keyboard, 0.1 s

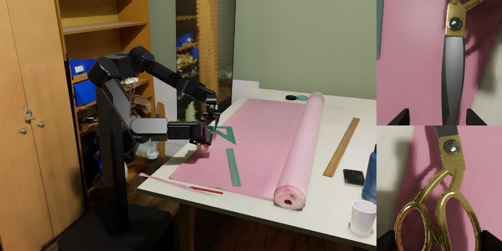R 76 721 1698, 17 77 62, 97 0 -26, 68. L 130 704 1864, -3 82 -56, -100 -1 4, 45. Camera 796, 0 34 94, 100 0 0

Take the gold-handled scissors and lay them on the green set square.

R> x41 L> a1 r1 s5 e1
